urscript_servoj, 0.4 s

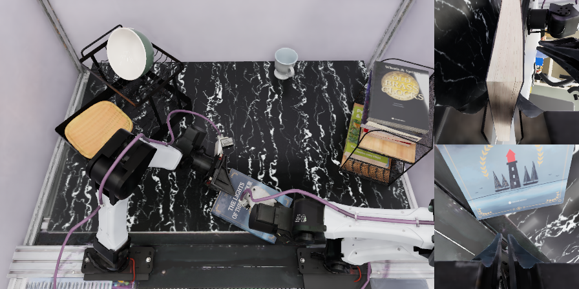R joints 78 61 41 -57 21 23, 79 -151 93, 40 14 -91, 75 -62 24, 7. L joints -34 114 52 7 68 -28, 194 -18 64, -33 -89 -31, -26 -23 94, 18. Camera -172 10 975, 50 1 -86, 1 -100 -1
servoj([1.3635, 1.0718, 0.7185, -0.9890, 0.3636, 0.4013]) # right
rq_move(234) # right
servoj([-0.5951, 1.9976, 0.9123, 0.1260, 1.1893, -0.4930]) # left
rq_move(201) # left

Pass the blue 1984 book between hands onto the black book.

servoj([1.4168, 1.1377, 0.8664, -1.0200, 0.6361, 0.2780]) # right
rq_move(200) # right
servoj([-0.5662, 1.9333, 0.9392, -0.0004, 1.1817, -0.4115]) # left
rq_move(255) # left
